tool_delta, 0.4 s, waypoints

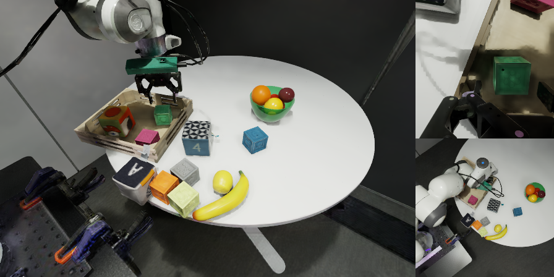R -164 389 599, 0 100 -2, -100 0 -4, 78. Camera 478, -2 69 73, 100 3 0

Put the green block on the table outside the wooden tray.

R498510519500497497501
